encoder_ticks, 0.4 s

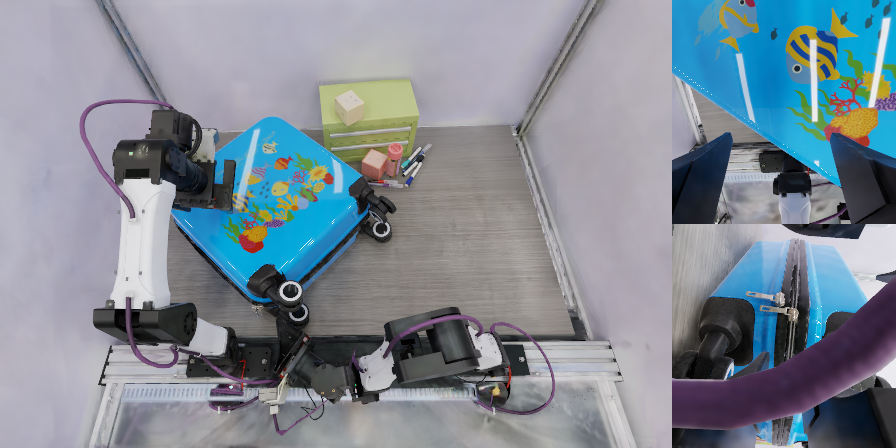R joints 100 122 48 69 45 -89, 60 168 110, 56 82 -7, 1 7 100, 26. L joints -1 85 109 -89 0 3, 268 303 301, 42 0 -91, -6 -100 -3, 83. Camera -154 9 951, 50 3 -87, 0 -100 -4
3186,3439,2599,2830,2559,1038,26,2037,3016,3283,1039,2043,2078,83

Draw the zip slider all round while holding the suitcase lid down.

3190,3331,2434,2877,2589,1176,26,2064,2957,3327,1023,2062,2110,88
